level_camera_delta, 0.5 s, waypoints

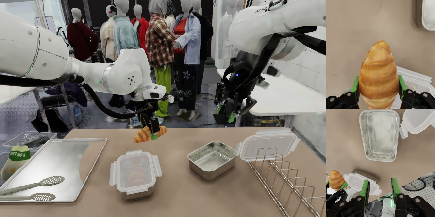R 197 305 597, -30 95 4, 58 22 -79, 37. L -74 418 681, 9 99 5, 52 0 -86, 62. Camera 554, -2 41 91, 100 5 0

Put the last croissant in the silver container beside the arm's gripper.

R637505507476556469499 L631498474500495500460
